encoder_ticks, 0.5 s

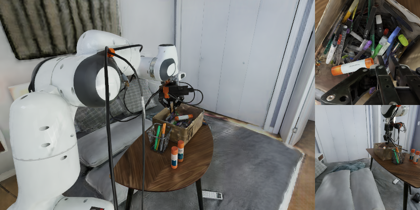R joints 33 13 -27 -100 4 120 -28, 653 84 138, 13 -3 -99, -56 83 -10, 15. Camera -55 -319 603, 72 51 -47, 57 -82 -2
2423,2191,1738,911,2090,3416,1731,15

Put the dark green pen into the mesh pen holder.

2405,2269,1739,994,2114,3388,1714,16
